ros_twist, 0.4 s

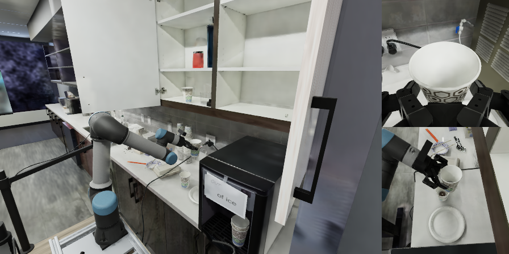R 646 -22 364, 81 -33 -48, -37 -93 0, 76. Camera -248 -848 890, 69 66 -29, 69 -72 0

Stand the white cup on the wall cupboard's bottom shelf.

twist: {linear: {x: -0.056, y: -0.254, z: 0.360}, angular: {x: 0.00, y: -0.02, z: -0.21}}
gripper: {position: 0.076}
